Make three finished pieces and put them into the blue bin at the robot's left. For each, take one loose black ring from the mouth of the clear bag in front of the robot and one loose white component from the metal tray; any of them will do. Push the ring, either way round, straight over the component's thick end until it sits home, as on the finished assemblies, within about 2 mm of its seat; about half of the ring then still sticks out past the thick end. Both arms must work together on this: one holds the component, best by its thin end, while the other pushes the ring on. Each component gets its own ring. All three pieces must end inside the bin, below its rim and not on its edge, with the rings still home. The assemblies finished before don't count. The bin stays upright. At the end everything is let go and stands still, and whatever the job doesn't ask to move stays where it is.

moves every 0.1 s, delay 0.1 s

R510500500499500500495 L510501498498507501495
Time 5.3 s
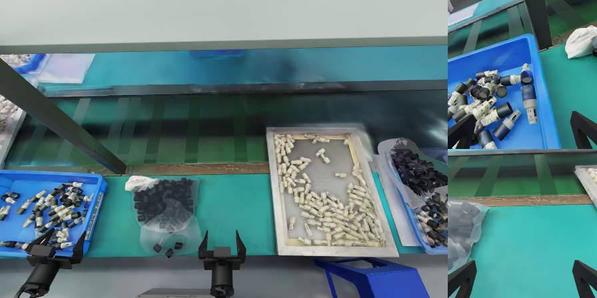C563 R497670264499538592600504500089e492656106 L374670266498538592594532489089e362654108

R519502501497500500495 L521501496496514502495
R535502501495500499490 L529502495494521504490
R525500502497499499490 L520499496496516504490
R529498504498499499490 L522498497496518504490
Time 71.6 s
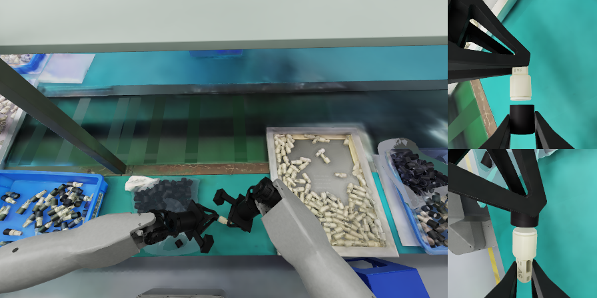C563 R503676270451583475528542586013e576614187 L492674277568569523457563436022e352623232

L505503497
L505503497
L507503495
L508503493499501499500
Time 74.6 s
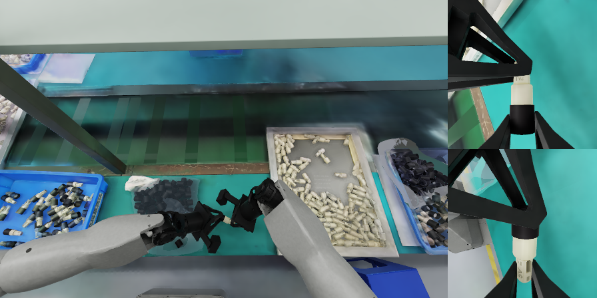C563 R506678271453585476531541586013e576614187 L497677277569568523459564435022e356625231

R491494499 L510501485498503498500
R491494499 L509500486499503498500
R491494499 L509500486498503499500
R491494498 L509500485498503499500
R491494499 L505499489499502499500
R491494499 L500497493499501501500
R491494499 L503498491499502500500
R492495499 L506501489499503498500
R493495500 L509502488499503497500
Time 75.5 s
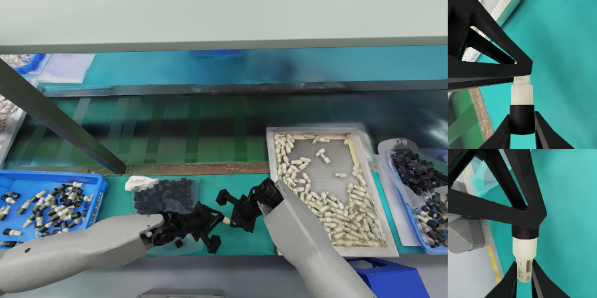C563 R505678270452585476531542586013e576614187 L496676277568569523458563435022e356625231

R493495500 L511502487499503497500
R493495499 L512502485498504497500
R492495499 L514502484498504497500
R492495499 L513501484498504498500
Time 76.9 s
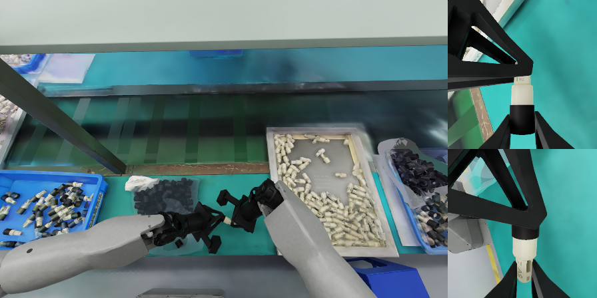C563 R505678270452584476530542586013e576614187 L496676276569569523458563435022e356625231

R495496501 L486496505
L490498504
R503501499 L490499504
R504502499 L493501503
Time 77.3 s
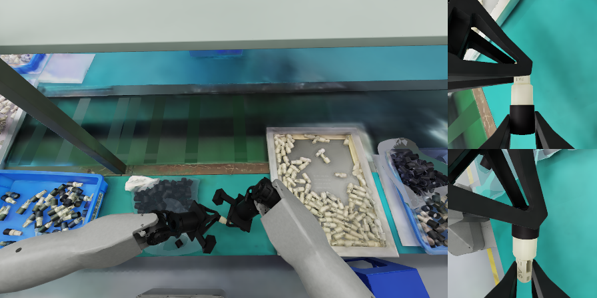C563 R502676270450583476528542586013e576614187 L493674277569569522457563435022e353623232

R504503500 L497502502
R504502501 L498502501
R503502501 L498502501
R503501501 L497502502
R502501501 L497501502
R502501500 L498501502
L498501501
L498501501
L498501502
L498501502
L498501501
L498501501
L498501501
L498501502
L498501501
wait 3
L494500503
L488499505
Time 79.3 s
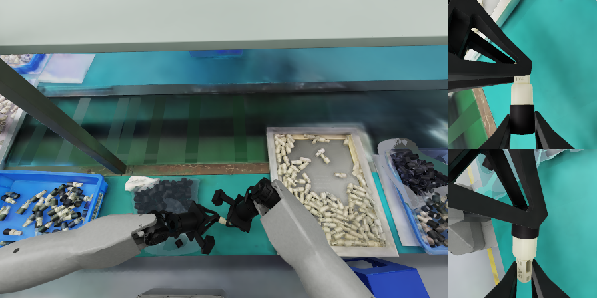C563 R502676270450583476528541587013e576614187 L493674276569569522457564436022e352623231

L490501504
R503501501 L494503503
L504500497
R496499500 L512497491
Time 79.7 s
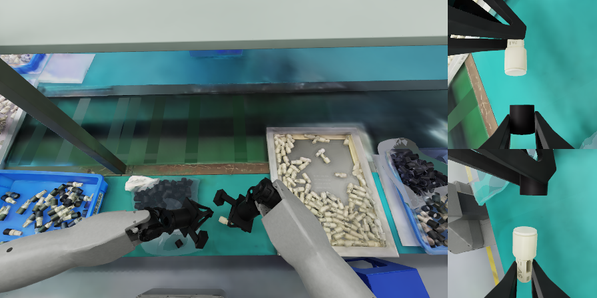C563 R503676270452584476528541587013e576614187 L487676280567570525458563435022e349622231

R496499500 L514496489
R497500500 L513495490
R498500500 L511495491
L510496492
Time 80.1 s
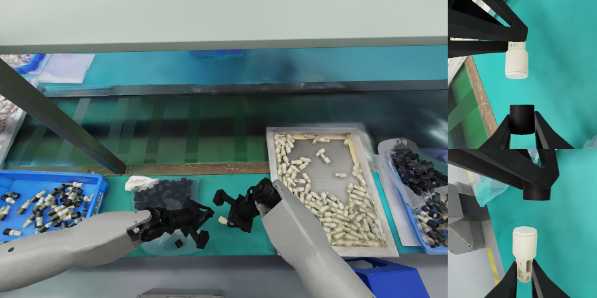C563 R503676270451584476528541587013e576614187 L488676280567570525458563435022e350623231

L509497493
L505498496
L502499498
hold
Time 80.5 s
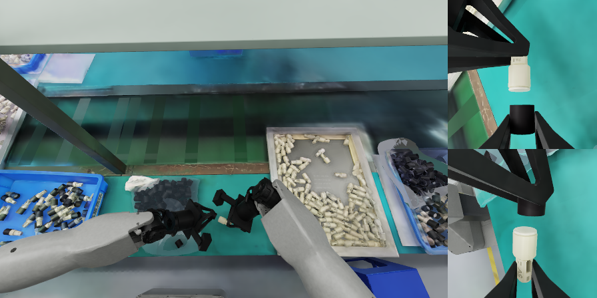C563 R503676270451584476528541587013e576614187 L490675278568570524457563435022e351623231

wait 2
L502497499
L504494497
L506494497
L506495497
L504497499
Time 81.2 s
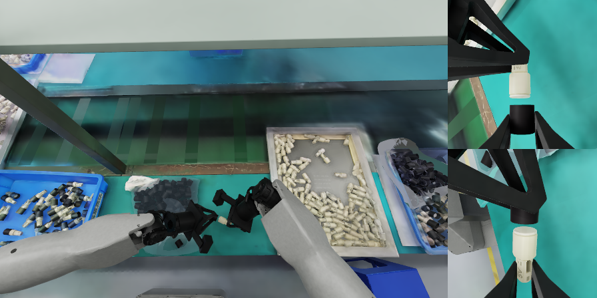C563 R503676270451584476528541587013e576614187 L492674277568569523457563435022e351623231

L501498501
L501498500
L501498500
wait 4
L501503499
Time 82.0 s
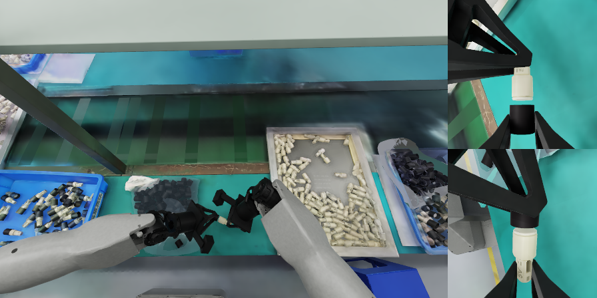C563 R503676270451584476528542587013e576614187 L492674277568570523457563435022e352623232

L501506499
L503506498
L505504498
L507504495
L508505494499501499500
L508506493
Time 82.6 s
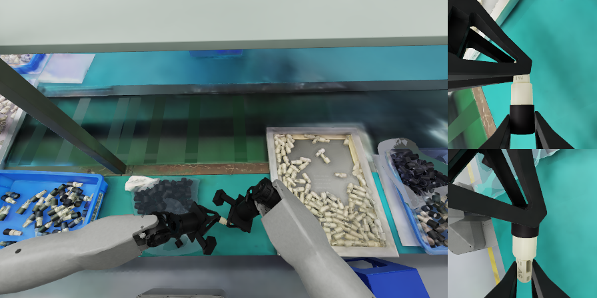C563 R503676270451584475528542586013e576614187 L493674276568570523457563435022e353623232

L509507490
L509506490498502499500
R498499500 L509506489498502499500
R497499499 L508505488498502499500
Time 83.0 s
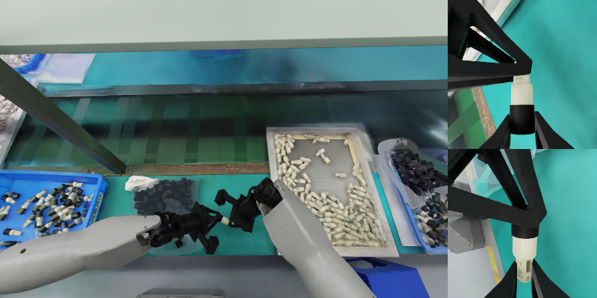C563 R505677270452584476530541586013e576614187 L495675277568569524458564435022e355624231

R496498499 L508505487498503498500
R496497500 L508504488498503498500
R495497500 L507503488498503499500
R494497500 L506503488
